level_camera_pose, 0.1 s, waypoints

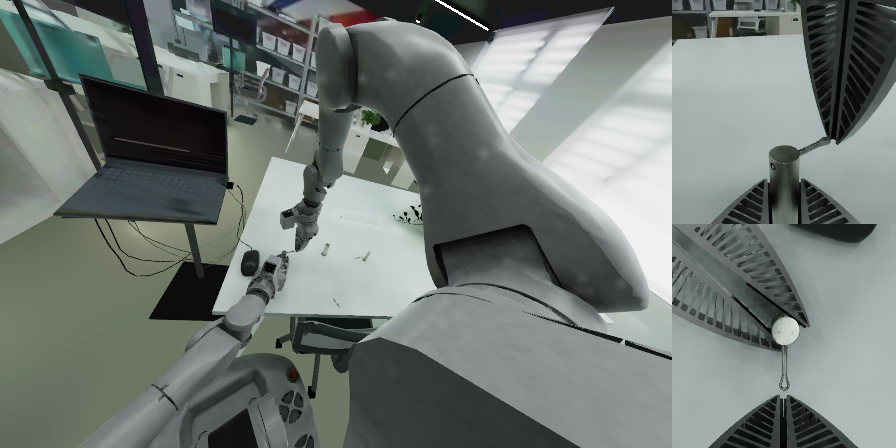R 28 594 528, 0 100 0, -52 0 85, 0. L -23 632 496, 15 36 92, 99 0 -16, 19. Base. Head -38 45. Camera 659, 20 61 77, 95 -31 0
R507648382500600500448500585000 L494658374515536592599500484019 B500500500 E500500

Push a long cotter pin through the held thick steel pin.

R506649381500600500447500585000 L494658374515536592599500483000 E500499
